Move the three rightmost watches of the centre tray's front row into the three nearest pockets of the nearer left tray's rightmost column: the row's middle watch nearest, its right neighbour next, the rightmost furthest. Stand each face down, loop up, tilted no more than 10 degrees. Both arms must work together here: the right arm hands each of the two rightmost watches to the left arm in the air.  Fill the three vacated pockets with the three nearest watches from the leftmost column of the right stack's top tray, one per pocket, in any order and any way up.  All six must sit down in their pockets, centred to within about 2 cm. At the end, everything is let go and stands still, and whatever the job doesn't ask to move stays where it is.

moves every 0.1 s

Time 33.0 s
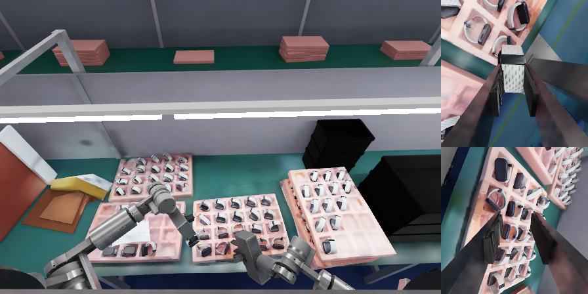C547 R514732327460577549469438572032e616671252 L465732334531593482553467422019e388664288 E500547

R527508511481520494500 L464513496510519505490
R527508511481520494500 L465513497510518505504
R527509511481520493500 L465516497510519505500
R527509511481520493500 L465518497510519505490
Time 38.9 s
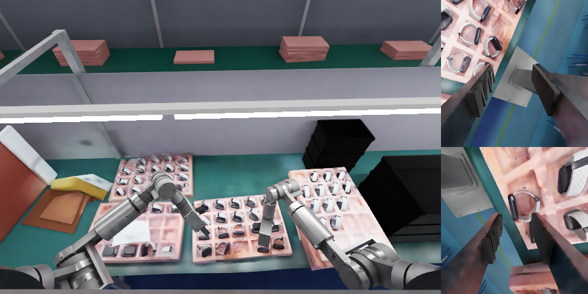C547 R548747337503598481531517594032e590661285 L483715335548585476545453424042e395662293 E500547

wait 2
R501508497501496502500
R502516495501493503500
R505525491501490503500
R505531489502487504500
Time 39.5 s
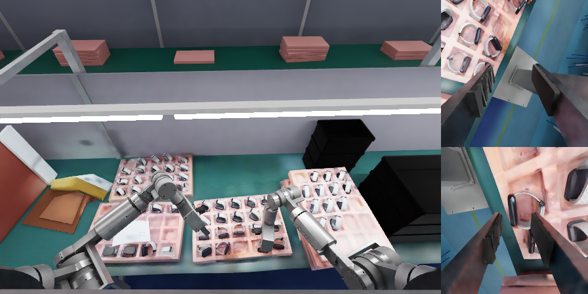C547 R548754335501599483521516596032e593663283 L483715335548585476545453424042e395661293 E500547

R504528490501491503500
R502524493500495502500
R501517496500497501500
R501512497
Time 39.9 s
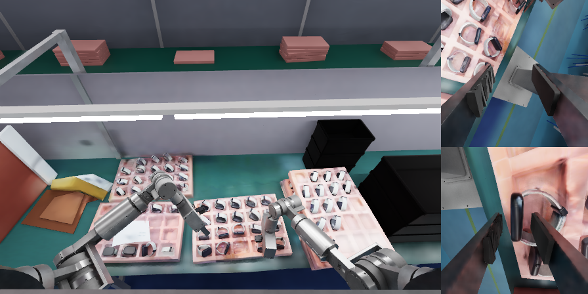C547 R550765332499599484511516598032e595664282 L483715335548585476545453424042e395661293 E500547

R500506499500500500474
R500501500500500500474
R500499500500500500494
R500500500500500500495
